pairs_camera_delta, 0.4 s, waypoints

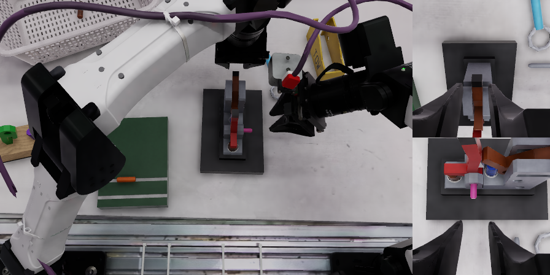R 121 -32 636, -81 17 56, 4 -94 34, 26. L 54 -138 632, 1 -8 100, 100 3 -1, 28. Camera 690, -1 -36 -93

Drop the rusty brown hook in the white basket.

R: position x=+0 y=+4 z=+0 rotation rx=-0.9 ry=-0.2 rz=-0.8 grip=-1 | L: position x=+0 y=+0 z=-2 rotation rx=-0.1 ry=+0.1 rz=+0.0 grip=-1
